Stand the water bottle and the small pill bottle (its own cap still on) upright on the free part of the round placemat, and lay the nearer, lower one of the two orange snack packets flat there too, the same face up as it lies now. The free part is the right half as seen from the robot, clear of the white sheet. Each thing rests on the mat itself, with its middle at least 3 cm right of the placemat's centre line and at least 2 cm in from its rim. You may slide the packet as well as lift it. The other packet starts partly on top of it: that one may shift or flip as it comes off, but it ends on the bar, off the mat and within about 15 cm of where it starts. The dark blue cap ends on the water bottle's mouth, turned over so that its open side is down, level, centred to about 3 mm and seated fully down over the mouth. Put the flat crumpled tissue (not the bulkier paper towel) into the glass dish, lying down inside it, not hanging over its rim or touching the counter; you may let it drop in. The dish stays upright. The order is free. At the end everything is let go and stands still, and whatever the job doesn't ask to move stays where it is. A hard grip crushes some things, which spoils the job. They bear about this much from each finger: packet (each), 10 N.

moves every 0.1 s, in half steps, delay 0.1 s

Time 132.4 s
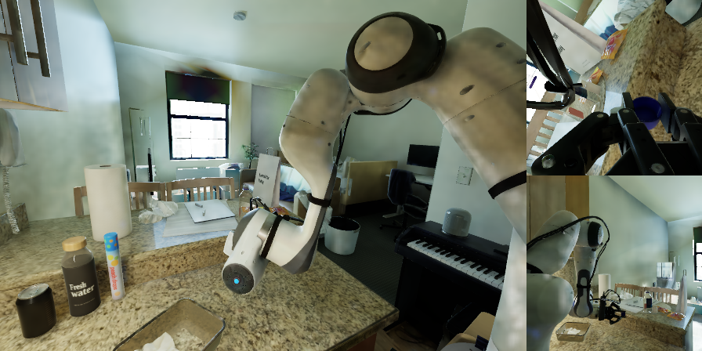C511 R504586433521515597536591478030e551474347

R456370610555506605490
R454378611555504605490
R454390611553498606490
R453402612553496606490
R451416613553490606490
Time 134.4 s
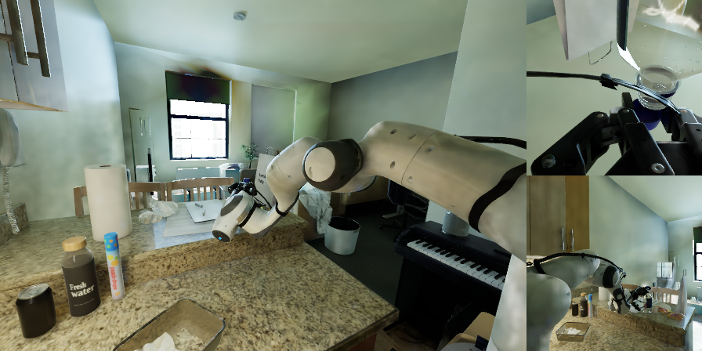C511 R483556499520463591402500522030e545519368

R486478498
R487480495
R488486492
R490490492
R493494494
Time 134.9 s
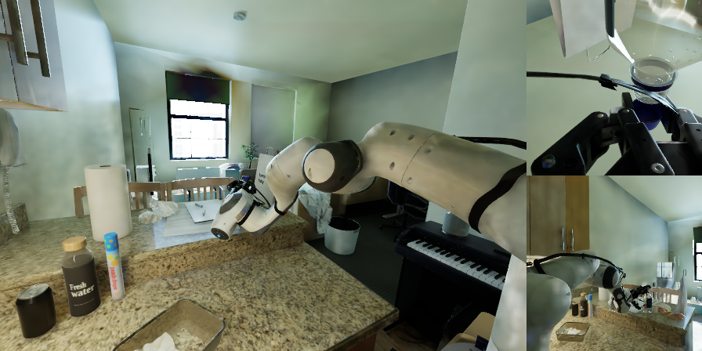C511 R481553499520463591402498521030e545519368

R498496496
hold
R504498500
R504498500
R504498500
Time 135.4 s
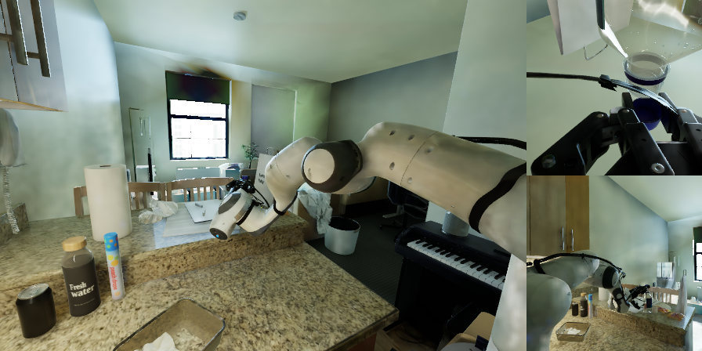C511 R480553498520463591402499521030e544519367

R504500500
R504500500
R504500500
R504500500
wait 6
R505508497
R506516495
R506524495
R506532493
R506534495
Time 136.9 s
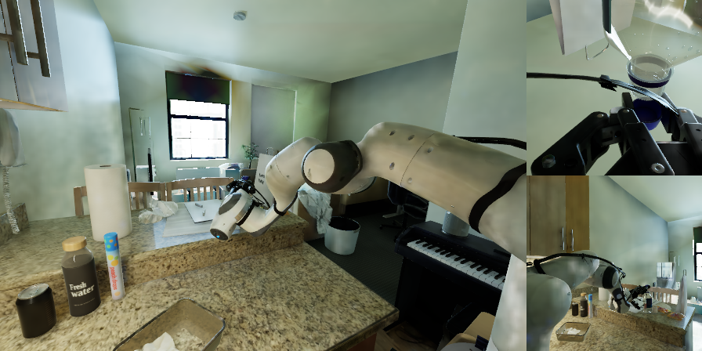C511 R481554498520463590402500522030e544520367

R505536496
R503534497
R501530497
R499522498
R497520499
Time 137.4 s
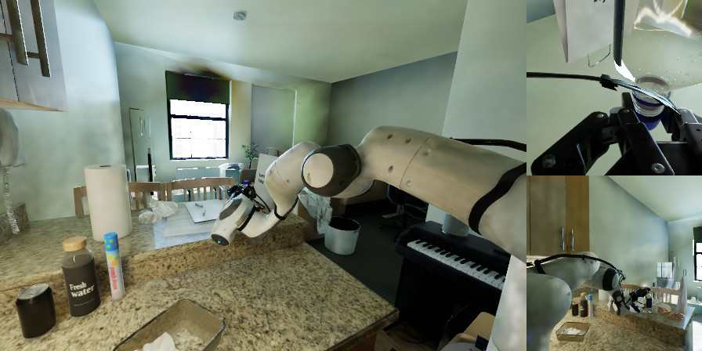C511 R482560498520463591403502522030e544522368

R497520499
R496520500
R496522500
R495522498
R493518499
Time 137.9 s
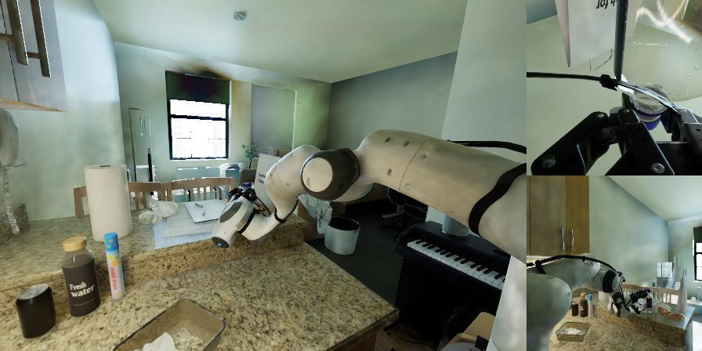C511 R483562498521464591403502523030e544524368

R492512497
R490506498
R492506497
R492506497
R492506497
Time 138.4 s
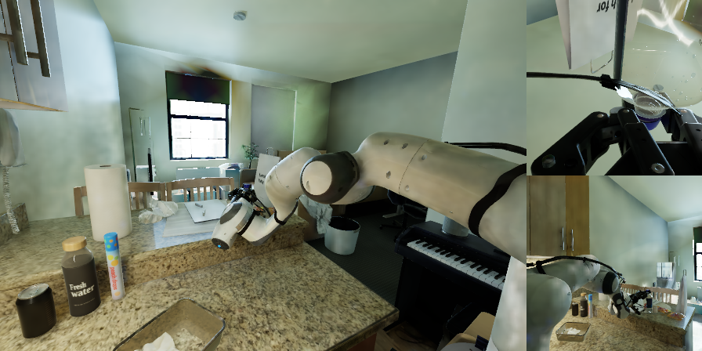C511 R483563498521464591403501523030e544526367

R492506497
R495504498
R497502499
hold
hold
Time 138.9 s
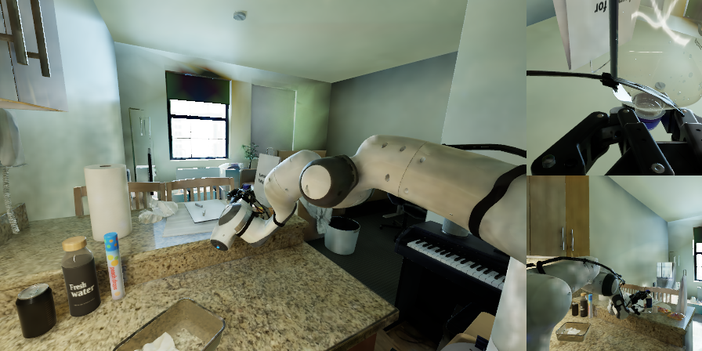C511 R482564498521463590403499522030e544528367

hold
hold
hold
hold
hold
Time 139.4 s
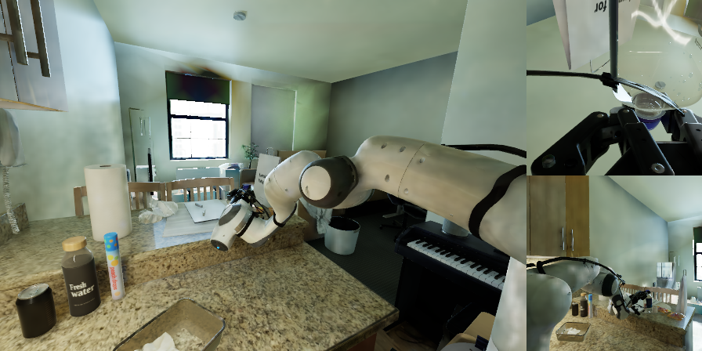C511 R482564498521462590403499522030e544528367

hold
hold
hold
hold
hold
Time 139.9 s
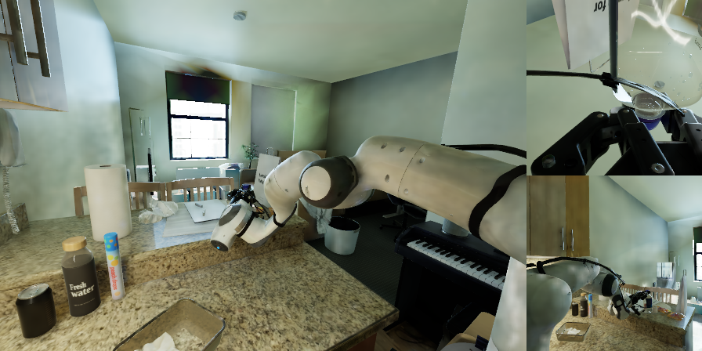C511 R482564498521462590402499522030e544528367

R500504500
R500504500
R500506500
R500508500
R500508500
R500508500
R500508500
R500508500
R500506500
R500506500
R500506500
R500506500
R500506500499500498530
R500506500499500498530
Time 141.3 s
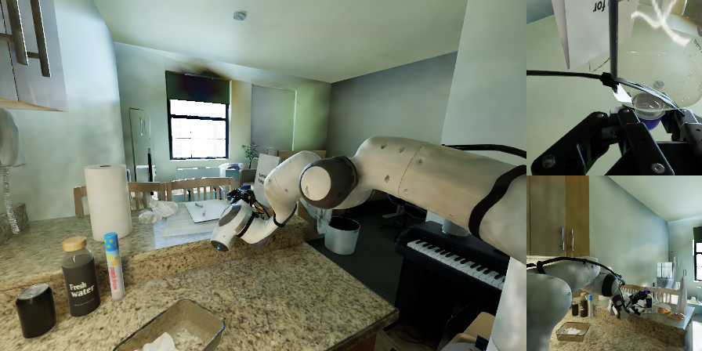C511 R482564498521462590402499522030e544528367

R500506500498502501530
R500502500500502500523
R499490503500502500515
R499488503500502500506
R499490503
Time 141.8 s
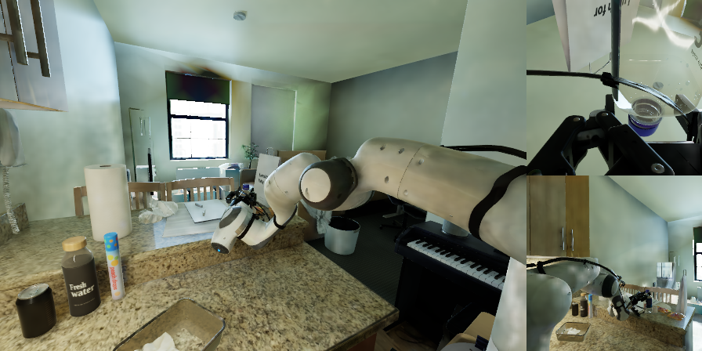C511 R482566497520463590402500522061e544529367

R499490503
R499492503
R498494501
hold
hold
